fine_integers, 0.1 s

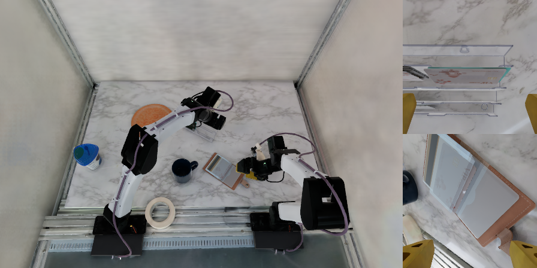R 193 -188 60, 8 66 -75, -8 -75 -66, 63. L 435 -58 120, 45 -29 -85, -53 -85 1, 93. Camera -160 16 970, 51 -3 -86, -2 -100 2
19278,-18786,5992,-24171,1360,-649,6285,43477,-5753,12000,27663,-7854,7936,9262

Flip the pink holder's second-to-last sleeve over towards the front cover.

19540,-18435,5928,-24163,1632,-803,6400,43477,-5753,12000,27663,-7854,7936,9283
